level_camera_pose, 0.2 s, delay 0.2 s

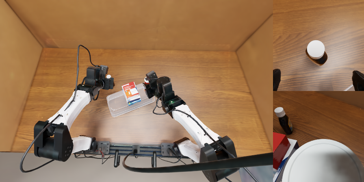R 45 682 351, -49 52 70, 82 0 58, 28. L -203 722 399, 11 76 64, 99 0 -17, 84. Camera 874, -1 91 41, 100 2 0
R511671338451552570582500558028 L449681350511576564599500483084

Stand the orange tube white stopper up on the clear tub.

R512678336452556568581500558024
